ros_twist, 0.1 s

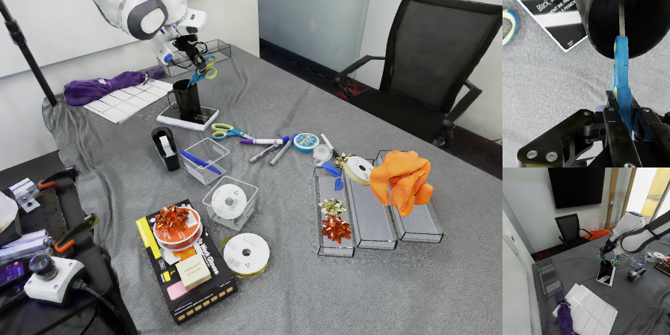R 685 191 161, 36 15 -92, 7 98 19, 13. Camera 266 -728 607, 40 62 -67, 81 -58 -5

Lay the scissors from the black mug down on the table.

twist: {linear: {x: 0.029, y: -0.010, z: 0.102}, angular: {x: 0.00, y: 0.00, z: 0.00}}
gripper: {position: 0.000}
